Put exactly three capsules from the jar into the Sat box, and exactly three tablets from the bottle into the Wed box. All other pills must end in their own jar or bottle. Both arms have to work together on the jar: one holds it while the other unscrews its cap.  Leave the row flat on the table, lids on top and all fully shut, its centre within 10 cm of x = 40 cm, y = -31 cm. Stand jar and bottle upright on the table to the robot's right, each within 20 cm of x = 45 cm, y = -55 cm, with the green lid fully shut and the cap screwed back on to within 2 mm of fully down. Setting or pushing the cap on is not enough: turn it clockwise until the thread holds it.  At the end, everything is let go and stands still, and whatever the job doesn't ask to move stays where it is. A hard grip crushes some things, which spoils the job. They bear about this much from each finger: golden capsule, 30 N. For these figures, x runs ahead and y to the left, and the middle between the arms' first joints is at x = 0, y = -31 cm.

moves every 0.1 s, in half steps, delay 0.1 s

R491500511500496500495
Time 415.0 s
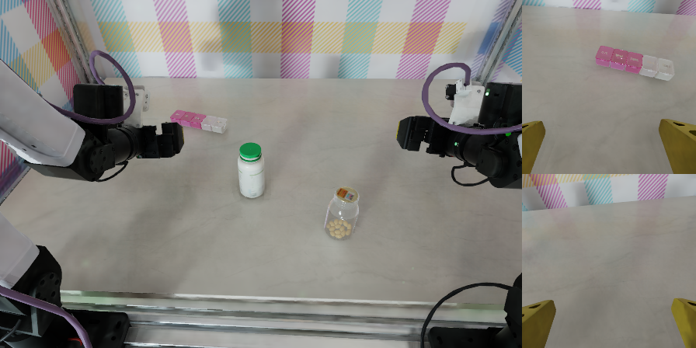C544 R581597382492542590599510504093 L442603388509549587600493493094

R479498519498492498495
R456496543498482496493
R434486566500472494495
R405480588500460492493
R389482593497452490500
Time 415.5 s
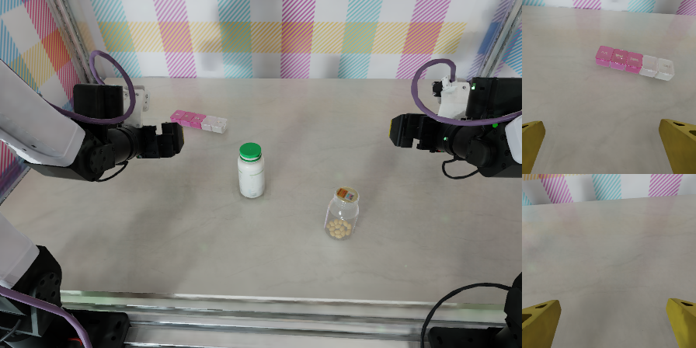C544 R576599388486545588599509511083 L442603388509549587600493493094

R375490588495448490493
R369498580493446490495
R364508566493446490493
R359510559493446490495
R355512549493446490493
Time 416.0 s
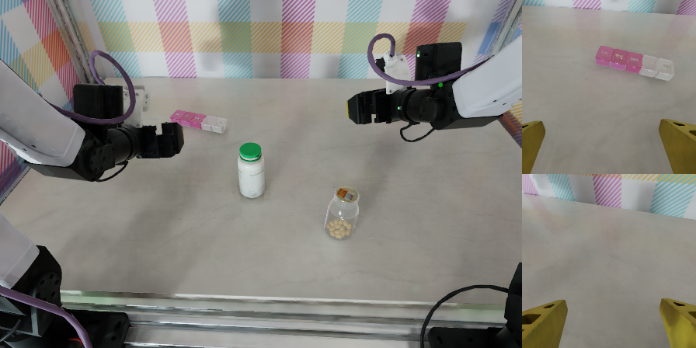C544 R553597406464548580592504539073 L442603388509549587600493493094

R352512543494446492500
R350516531496444492494
R349520521496444492500
R350524507496444492500
R350526499494446494500
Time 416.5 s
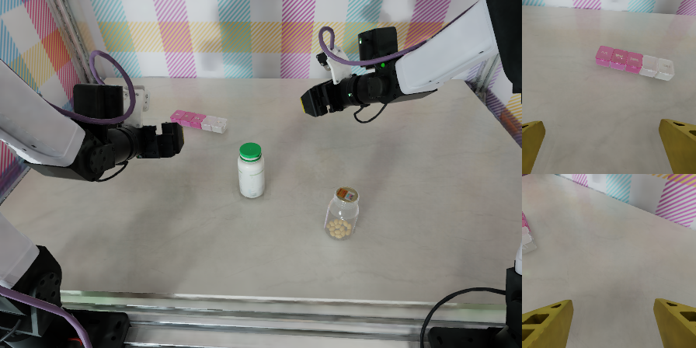C544 R526599416443551565575501566064 L442603388509549587600493493094

R355526489496446494500
R359528481496448496500
R364528472496450496500
R366530466496450496500
R380528463496456498500
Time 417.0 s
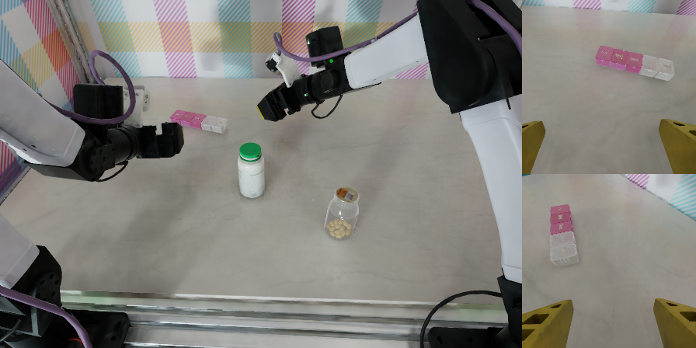C544 R499603417428553545553499585064 L442603388509549587600493493094

R394526462496460498500
R424522467494468498500
R444518473496474498500
R467512480496482500500
R479510483496486500500
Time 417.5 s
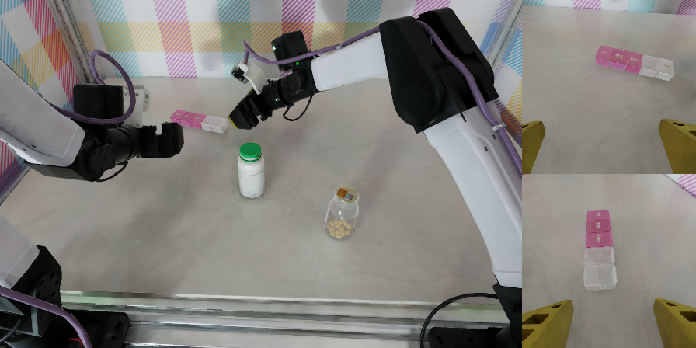C544 R483606413422554531537499593064 L442603388509549587600493493094

R483508487496490502500
R483506487496490502500
R483504489498490502500
R483504489498492502500
R485504489498492502500
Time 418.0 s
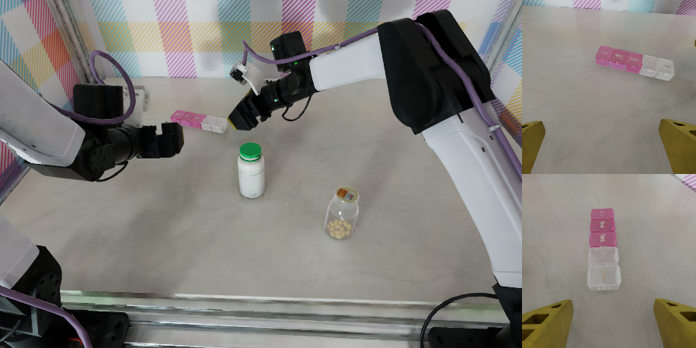C544 R482607413422555529535500594064 L442603388509549587600493493094

R489504491
R494502494
hold
hold
hold
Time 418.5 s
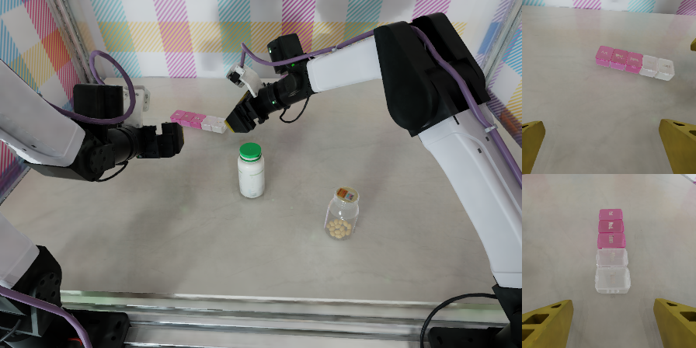C544 R481608411420554526531501595064 L442603388509549587600493493094

hold
R481512509
R465524514
R455532515
R460536506496504496500
R470532508496506496500
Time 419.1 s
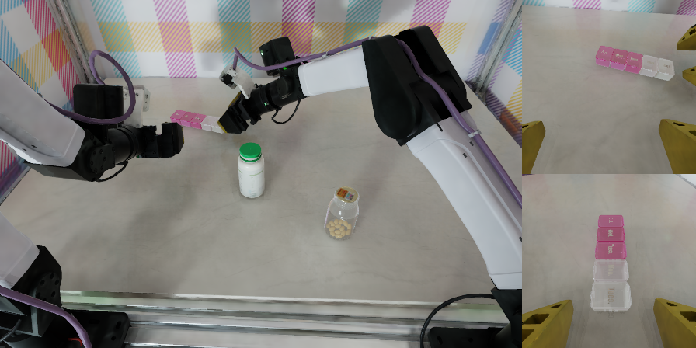C544 R475610413419553525529499596064 L442603388509549587600493493094

R481522513496508496500
R489516517496510496500
R493516516496510496500
R493518512496510496500
R491520511496510496500
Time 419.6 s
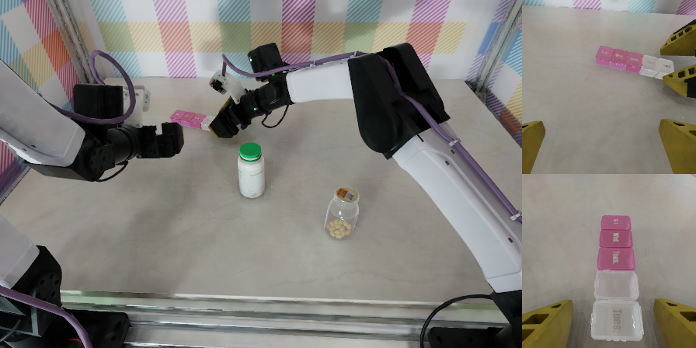C544 R470613414419553524528499596064 L442603388509549587600493493094

R491522509494510496500
R492520508494510496500
R499514510496510498500
R502512508496510498500
R505508510496510498500
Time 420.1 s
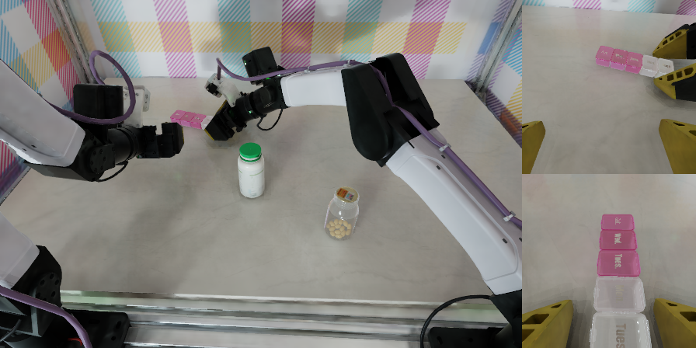C544 R467615415419553524528499596064 L442603388509549587600493493094

R505508510496510498500
R505508510496508498500
R505508510496508498500
R504506508498508498500
R504504504498506498500
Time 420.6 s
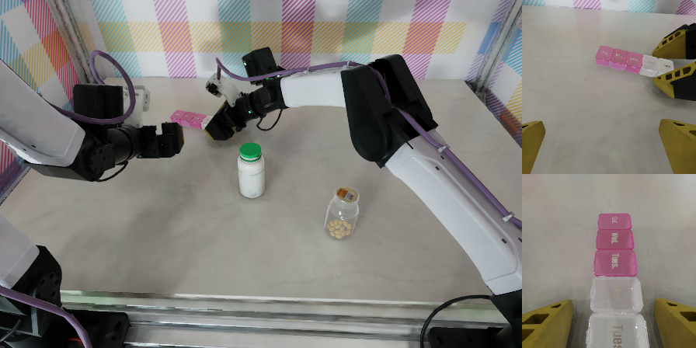C544 R467616415420554525530500595064 L442603388509549587600493493094

R504502502
hold
hold
hold
R500502498500500500471
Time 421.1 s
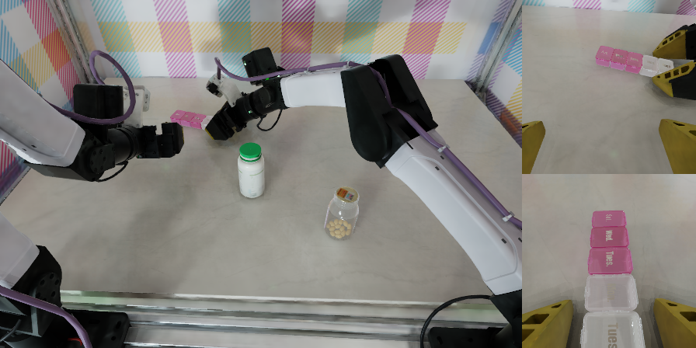C544 R468616416421555527532500595064 L442603388509549587600493493094

R500502498500500500471
R500498498500500500485
R500498498500498500494
R500498498500498500494
R500498498500498500494
R500498498500500500504
hold
L510490505496508504500
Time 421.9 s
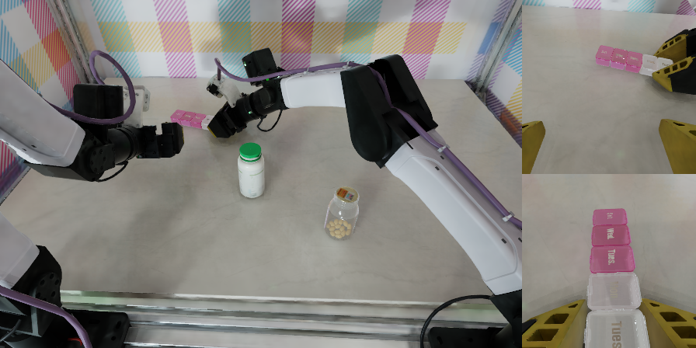C544 R468617416421555527532500595041 L442603388509549587600493493094

L519482509492516506500
R502490498 L539460522487536515492
R504482498 L560432534485554519492
R516468493500498498500 L582420537481576525491
R529452490500496498500 L592430525472590530495
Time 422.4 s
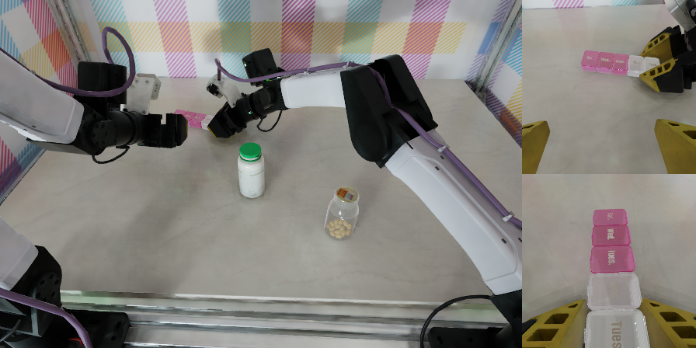C544 R468617416421554527532500595041 L448597393519554582598499478085

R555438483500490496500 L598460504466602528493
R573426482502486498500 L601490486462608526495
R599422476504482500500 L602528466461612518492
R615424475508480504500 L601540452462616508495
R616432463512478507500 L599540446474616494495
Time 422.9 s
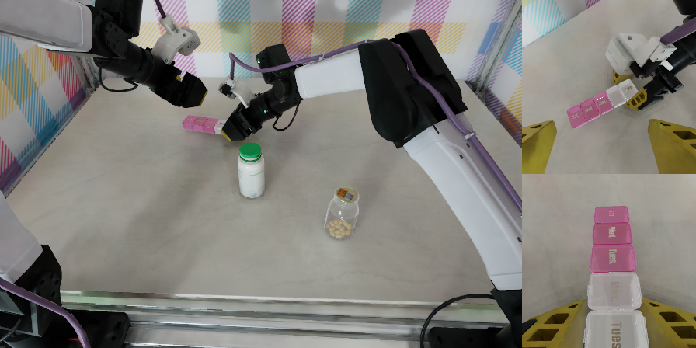C544 R480615409423561519528505596040 L465585402549567555569508428074

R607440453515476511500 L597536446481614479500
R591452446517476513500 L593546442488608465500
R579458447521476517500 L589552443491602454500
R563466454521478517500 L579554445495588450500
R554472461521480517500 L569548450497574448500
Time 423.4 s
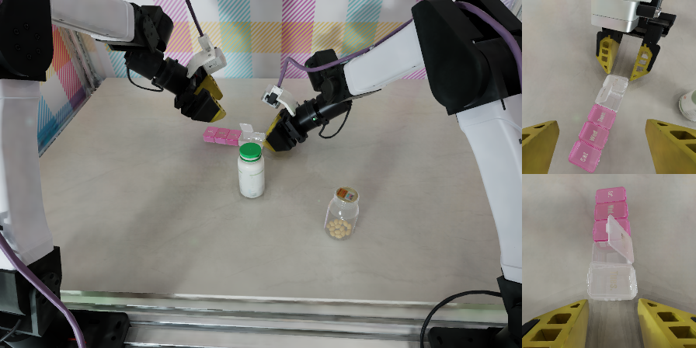C544 R501615397422562512521509597038 L478594400574565514519500402071

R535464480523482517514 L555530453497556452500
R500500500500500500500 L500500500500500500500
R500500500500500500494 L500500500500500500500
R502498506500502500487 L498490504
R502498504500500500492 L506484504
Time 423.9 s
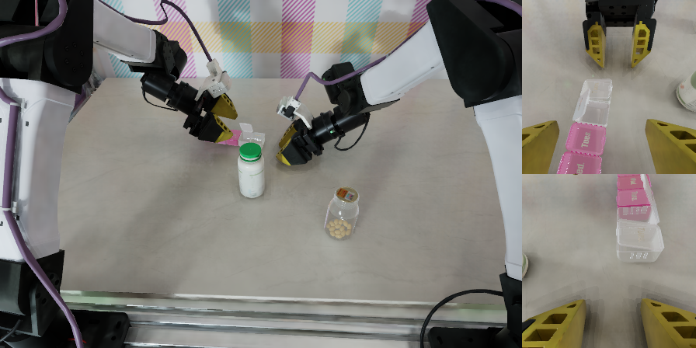C544 R508618390420560508516509598042 L484605397583556494494499400071

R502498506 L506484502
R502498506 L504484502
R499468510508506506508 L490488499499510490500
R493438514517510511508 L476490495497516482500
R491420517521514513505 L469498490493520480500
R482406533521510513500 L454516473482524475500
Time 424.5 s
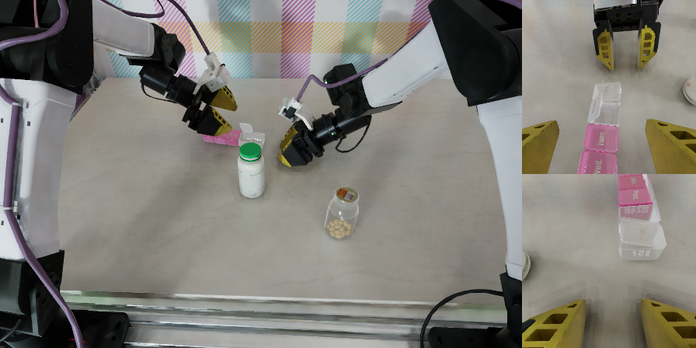C544 R509617388420559510518509598042 L483602401584554495490507401071

R471398552521506511500 L449522457476530471500
R448416561517504509500 L453526449476524473500
R428432566514504507500 L458528440475516479500
R439458548508502504500 L476514441475508485500
R436496530 L495508456477504487500
